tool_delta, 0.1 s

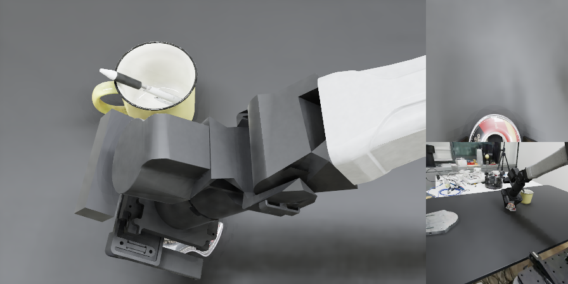R -46 543 166, -56 82 8, 14 0 99, 73. Camera 557, 0 89 45, 100 0 0

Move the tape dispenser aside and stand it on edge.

R503500500500501500501
